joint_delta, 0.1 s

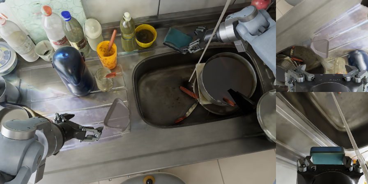R joints -125 -52 67 61 -85 14 51, 673 -208 250, 31 62 -73, -82 55 12, 73. L joints 49 58 -31 -126 42 -41 -17, 369 180 394, 35 -34 -87, 52 84 -12, 103. Camera 195 53 1112, 32 -5 -95, -16 -99 0

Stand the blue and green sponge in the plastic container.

R527523509563526523464459 L500500500500500500500501
